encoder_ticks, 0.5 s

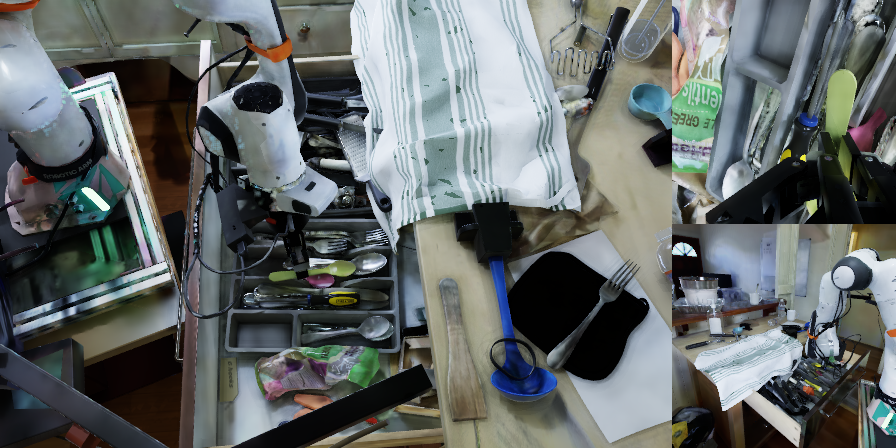R joints 11 30 -35 -153 49 188 -62, 298 -315 -104, -3 -39 -92, 10 91 -39, 11. Camera 208 -688 808, 18 42 -89, 92 -39 0
2178,2384,1654,304,2609,4184,1339,11

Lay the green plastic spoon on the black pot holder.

2180,2387,1652,306,2610,4183,1340,0
